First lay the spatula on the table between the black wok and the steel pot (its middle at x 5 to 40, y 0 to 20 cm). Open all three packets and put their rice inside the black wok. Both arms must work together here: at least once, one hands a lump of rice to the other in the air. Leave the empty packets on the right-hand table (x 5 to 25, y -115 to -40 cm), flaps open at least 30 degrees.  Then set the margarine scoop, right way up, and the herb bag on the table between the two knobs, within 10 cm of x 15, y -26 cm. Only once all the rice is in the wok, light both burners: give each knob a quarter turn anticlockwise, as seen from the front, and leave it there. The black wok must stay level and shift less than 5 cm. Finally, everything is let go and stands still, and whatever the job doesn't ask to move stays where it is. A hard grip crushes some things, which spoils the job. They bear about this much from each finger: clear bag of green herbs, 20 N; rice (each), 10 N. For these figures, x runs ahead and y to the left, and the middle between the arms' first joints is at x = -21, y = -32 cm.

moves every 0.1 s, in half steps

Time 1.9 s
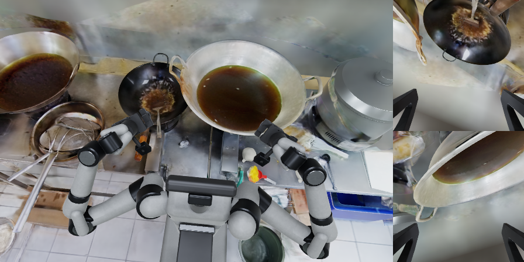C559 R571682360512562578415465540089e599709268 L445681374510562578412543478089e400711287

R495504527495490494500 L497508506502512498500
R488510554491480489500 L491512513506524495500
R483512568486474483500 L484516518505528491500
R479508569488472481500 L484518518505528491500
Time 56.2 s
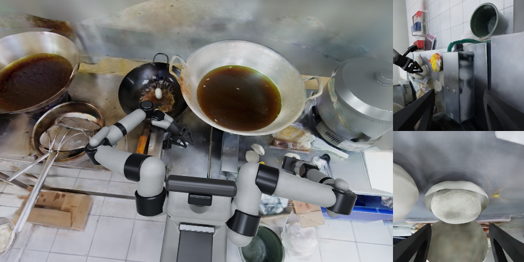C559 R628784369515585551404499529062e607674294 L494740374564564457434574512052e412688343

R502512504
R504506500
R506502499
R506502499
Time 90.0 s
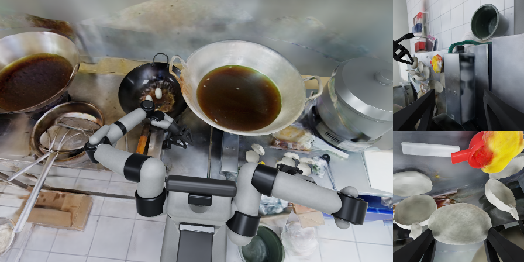C559 R608767358495570571404476516048e602659284 L494739373564563456435575512051e412685343

R451494507507490505500
R451492507507490505500
R436490507511486507500
R418490509513484511500
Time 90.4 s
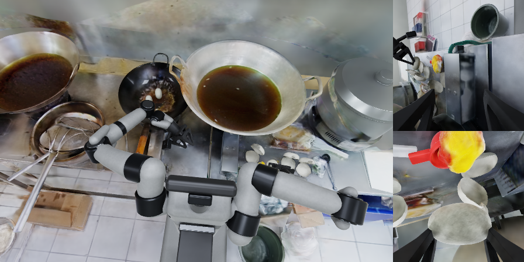C559 R595765360485564576405471506048e602660284 L494739373564563456435575512051e412685343

R450496505507490507500
R446496504507488507500e505506513
R434494505509486507500e505508513
R419498499509484509500
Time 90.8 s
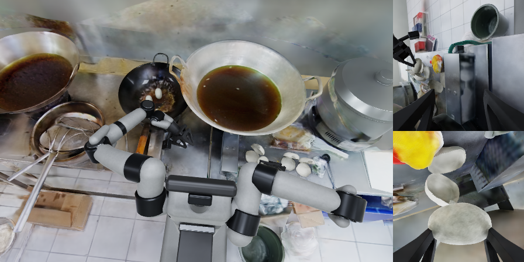C559 R583762362475556579406466495048e603661286 L494739373564563456435575512051e412685343

R451504495503490506500
R450502501505490508500
R434496505509486507500
R414492505511484509500
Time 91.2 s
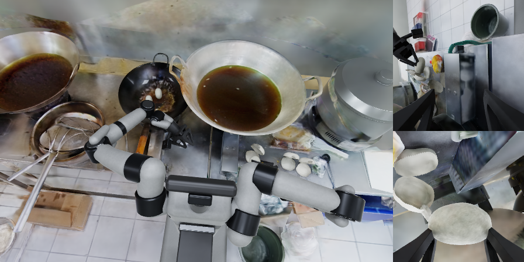C559 R572760363466551579409462485048e604663286 L494739373564563456435575512051e412685343

R444498502505490508500
R450498503505490506500
R436496505507488505500
R418492505511484509500
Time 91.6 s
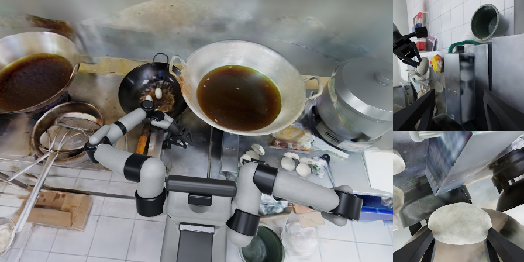C559 R563759364460546579411460478048e605666287 L494739373564563456435575512051e412685343

R446496502507490507500
R450498501505490506500
R436494503507488505500
R416490505509484509500
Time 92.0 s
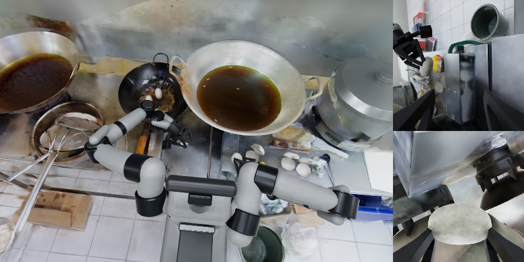C559 R549756365450538578416457467048e606671289 L494739373564563456435575512051e412685343

R444496502505490506500
R448496502504490504500
R436494503506486503500
R416490505507482507500
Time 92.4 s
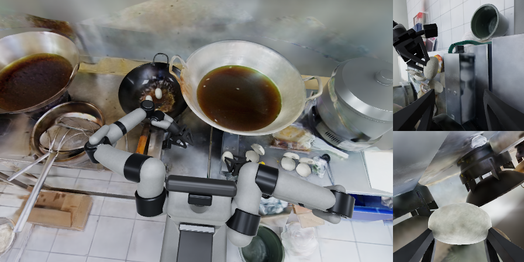C559 R538755366443533575420456458048e606677291 L494739373564563456435575512051e412685343

R444494502505488506500
R448494502505490506500
R438490505506488503500
R420486507507484505500e493534533
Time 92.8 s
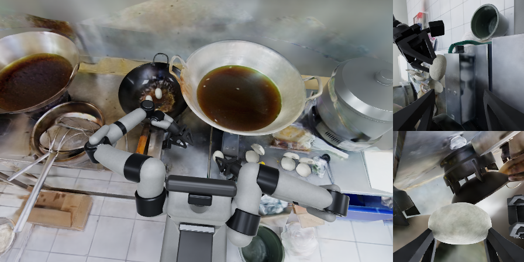C559 R526753366436529571426454451048e607683293 L494739373564563456435575512051e412685343

R446488506506490503500e493518529
R449484512508488501500
R444480518510488501500
R435484509506486503500
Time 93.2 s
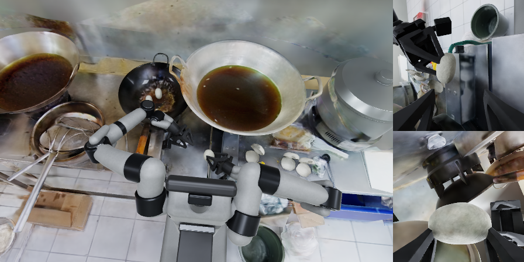C559 R515751367430525566431454444048e605687298 L494739373564563456435575512051e412685343

R449486508506490503500
R459488508506492501500
R463490508504492500500e490504533
R469492507504492500500e488498536
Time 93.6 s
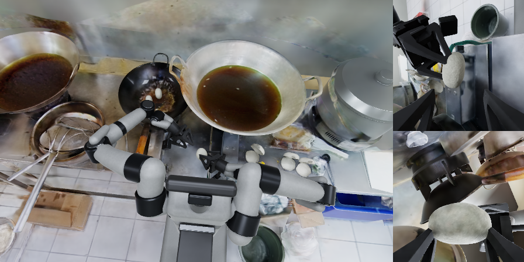C559 R507749368425522563435454439048e604690303 L494739373564563456435575512051e412685343

R475490509504494500500
R481492508
R482496504502498502500
R482498504
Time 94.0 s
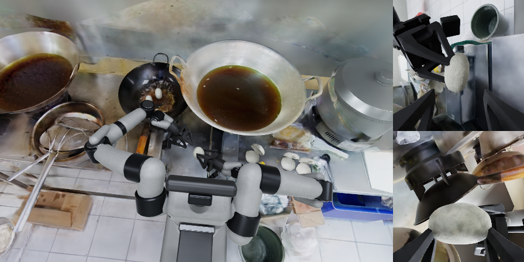C559 R504747369424520562437455437048e603690306 L494739373564563456435575512051e412685343

R482500502502496500500e491496525
R482500502e489492527
R488496505
R493494507
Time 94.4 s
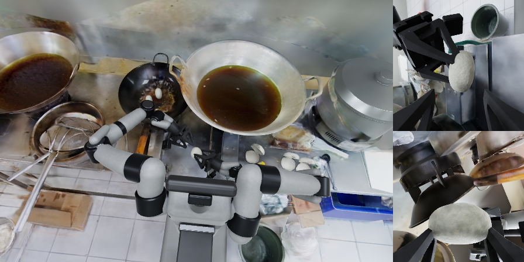C559 R501747368423520560438455436048e602690309 L494739373564563456435575512051e412685343

R498500504
R498500504
hold
hold
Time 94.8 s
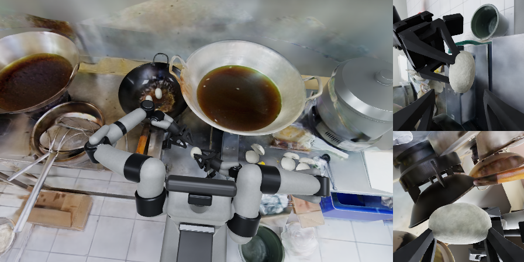C559 R501747368423520560438455436048e602690309 L494739373564563456435575512051e412685343

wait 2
L515516490
L526530483
L524526481
L518524482
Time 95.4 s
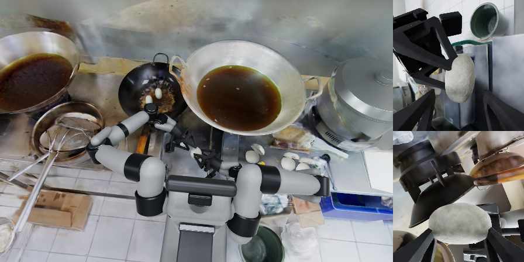C559 R501747369423520560438455436048e602690309 L497744372564564457434574512051e412689344

L519522486
L520520484
L517514488
L513512489
